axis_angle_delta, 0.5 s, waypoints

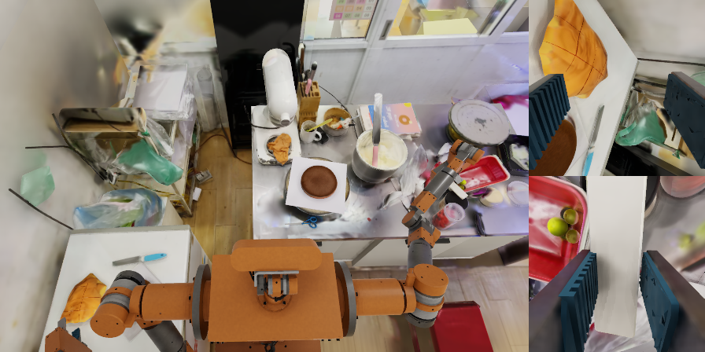R 511 -786 187, 0 -38 -92, -45 82 -34, 24. L -32 671 210, 66 51 -55, 43 34 84, 60. Camera -93 27 1368, 48 -2 -88, -2 -100 1

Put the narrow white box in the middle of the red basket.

right position: 2.7 -4.9 -0.4; rotation: -0.22 0.08 0.97 45.6; gripper: 1.3
left position: 0.0 0.0 0.0; rotation: 0.57 0.67 -0.47 0.1; gripper: 5.9
